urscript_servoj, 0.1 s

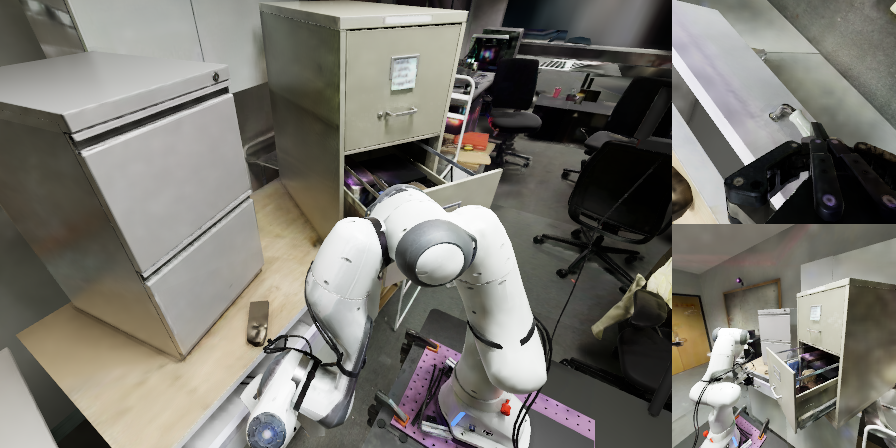R joints 22 28 20 -131 -67 131 60, 417 244 -74, 35 -45 -82, -50 65 -57, 0. Camera 72 529 839, 43 -67 -60, -84 -54 0
servoj([0.3778, 0.4812, 0.3543, -2.2917, -1.1677, 2.2828, 1.0486])
rq_move(254)

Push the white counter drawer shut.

servoj([0.3938, 0.6024, 0.3006, -2.1187, -1.2602, 2.2519, 0.9582])
